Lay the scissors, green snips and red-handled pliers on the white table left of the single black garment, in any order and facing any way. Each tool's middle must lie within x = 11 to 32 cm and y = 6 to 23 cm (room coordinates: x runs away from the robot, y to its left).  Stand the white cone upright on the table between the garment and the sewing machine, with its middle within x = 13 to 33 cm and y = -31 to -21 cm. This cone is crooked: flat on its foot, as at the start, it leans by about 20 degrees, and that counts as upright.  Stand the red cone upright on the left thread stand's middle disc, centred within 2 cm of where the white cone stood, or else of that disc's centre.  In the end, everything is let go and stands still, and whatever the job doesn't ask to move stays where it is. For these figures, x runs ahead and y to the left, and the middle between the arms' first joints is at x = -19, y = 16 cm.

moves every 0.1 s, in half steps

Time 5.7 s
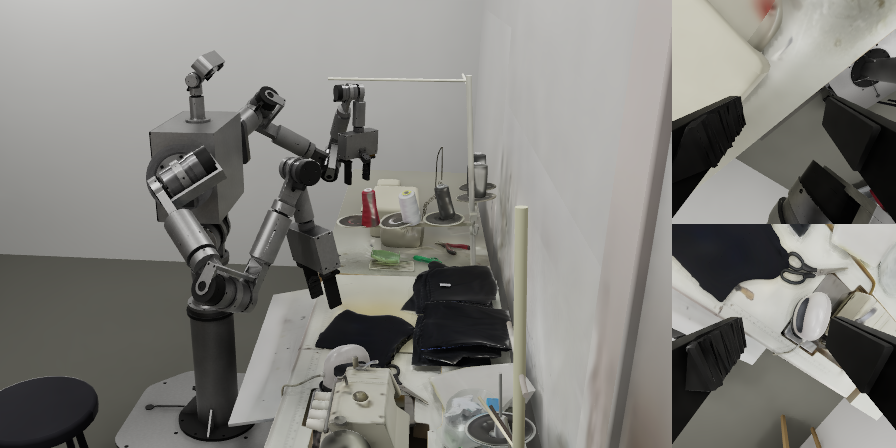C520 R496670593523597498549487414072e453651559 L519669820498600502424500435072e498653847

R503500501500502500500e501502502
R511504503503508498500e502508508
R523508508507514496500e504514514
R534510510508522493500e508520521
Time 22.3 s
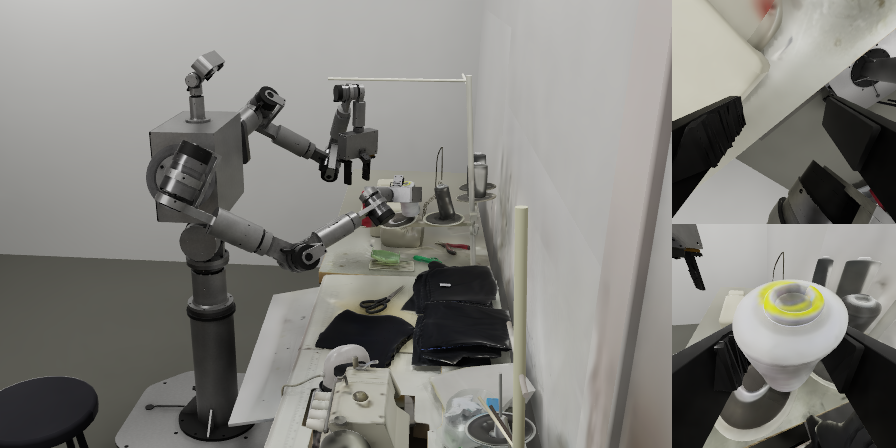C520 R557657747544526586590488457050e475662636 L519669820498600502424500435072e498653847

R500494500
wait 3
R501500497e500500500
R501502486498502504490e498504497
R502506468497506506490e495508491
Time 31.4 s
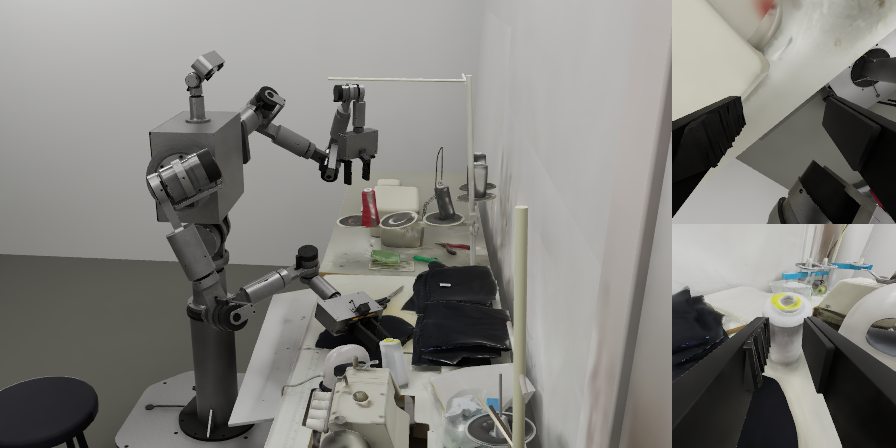C520 R529701600558521421421492440028e432687612 L519669820498600502424500435072e498653847

R497504506
R495504507
R496504509
R497504511
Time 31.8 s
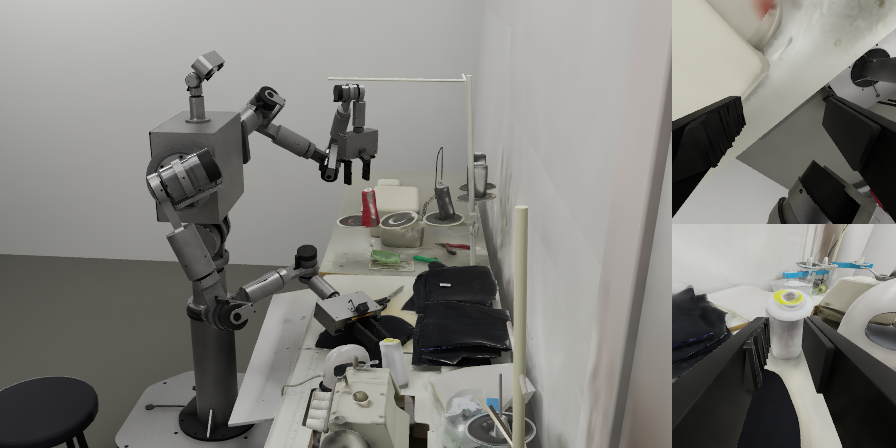C520 R528702602558521421421492439028e432687613 L519669820498600502424500435072e498653847

R492496514500500500520
R488488519500500500520
R488488519500500500506e509500499
R489484518500500500524e511498496
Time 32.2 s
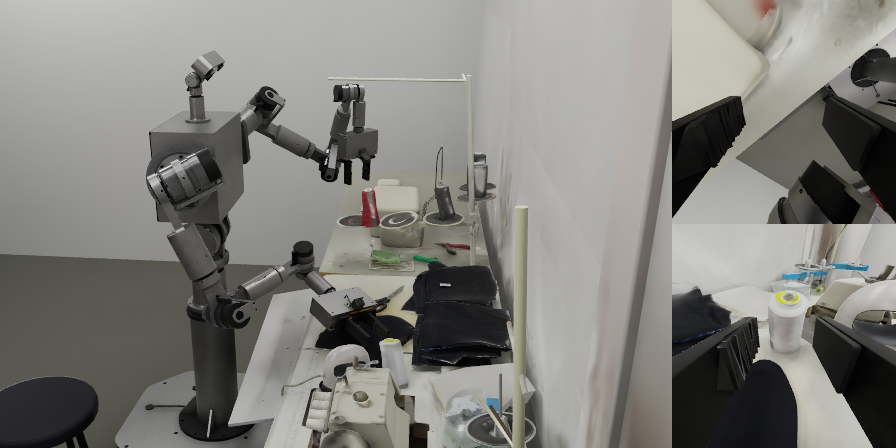C520 R525700605558521421421492440057e432687614 L519669820498600502424500435072e498653847

R491478517500500500524
R490478515500500500506
R491482512
R495490507
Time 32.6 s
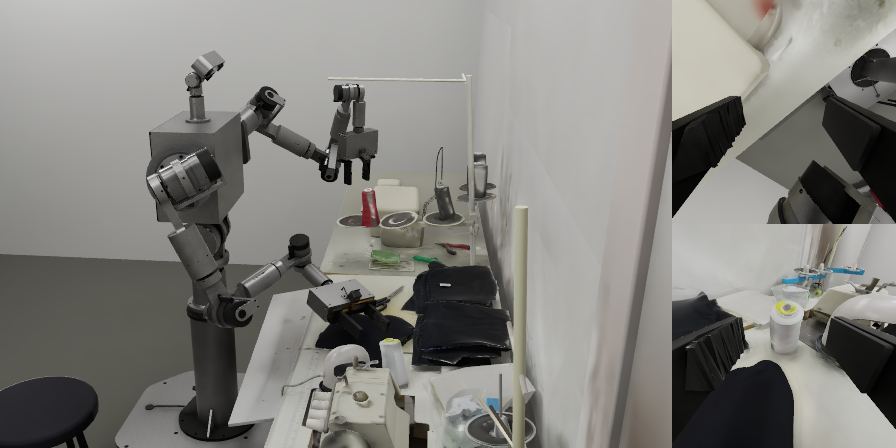C520 R523696607558521421421491440072e433687615 L519669820498600502424500435072e498653847

R499498503
hold
hold
R494452517497500495500e511498507
R473370548495500487500e535494524
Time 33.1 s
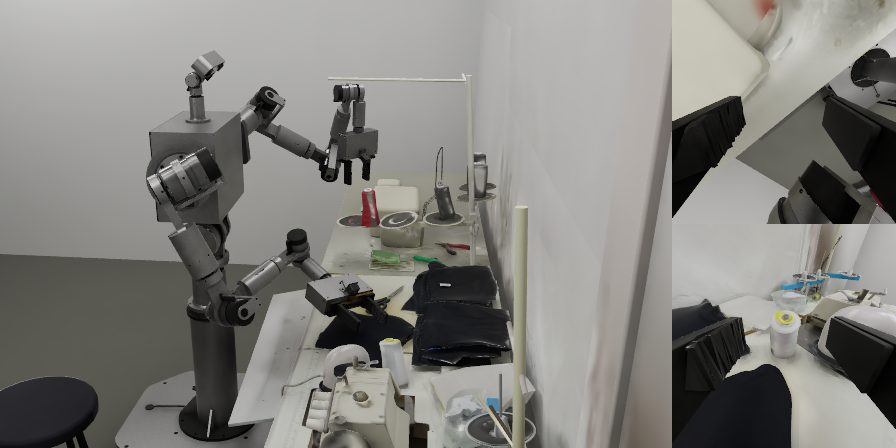C520 R521687610558518420420492441072e434687616 L519669820498600502424500435072e498653847

R466360552498500485500e539492528
R484432528501500490500e522494515
R497488506
hold
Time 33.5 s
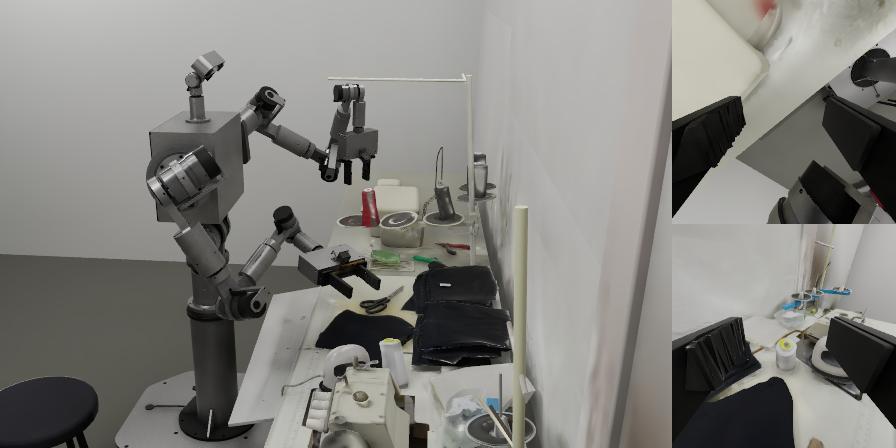C520 R518674616559514420420497440072e439686619 L519669820498600502424500435072e498653847

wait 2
L500500496498502501500e499500498
L502502483492508502500e500504496
L503506466484516505500e499508491
L505506449477524504500e498512485
L507504436470530504500e499514482
